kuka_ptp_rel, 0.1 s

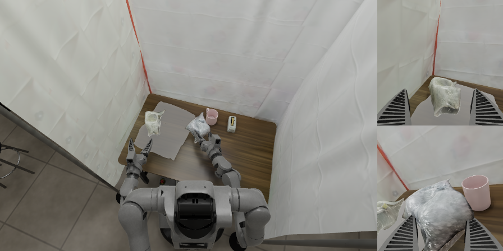R joints -102 -8 -11 -141 30 -41 -16, 487 -60 130, 86 29 -42, 14 -92 -36, 93. L joints 127 -9 -22 -145 -15 13 -22, 404 311 191, 98 -5 -21, -3 -99 11, 119. Camera -136 22 1375, 48 0 -88, 1 -100 0

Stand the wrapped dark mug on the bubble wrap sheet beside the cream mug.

R: PTP_REL {A1 0.88, A2 0.08, A3 -0.51, A4 0.39, A5 -0.16, A6 -0.53, A7 -0.23}
R: GRIP(52.7)
L: GRIP(119.7)
